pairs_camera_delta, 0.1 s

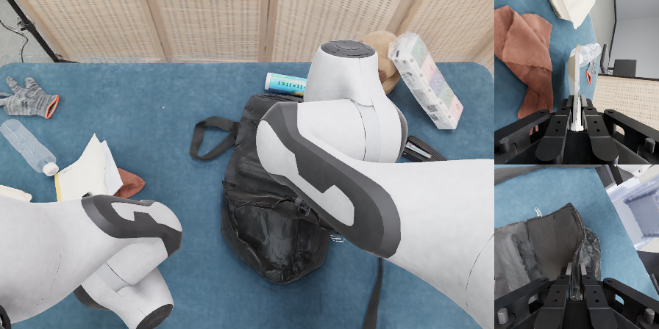R 114 77 710, -5 69 72, -52 60 -61, 7. L -339 81 802, -58 -52 63, -25 -62 -74, 8. Camera 884, 0 -36 -93

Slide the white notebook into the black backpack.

R: position x=+0 y=+0 z=+0 rotation rx=+0.0 ry=+0.0 rz=-0.1 grip=-7 | L: position x=+0 y=-2 z=+0 rotation rx=+0.2 ry=+0.0 rz=+0.2 grip=-8
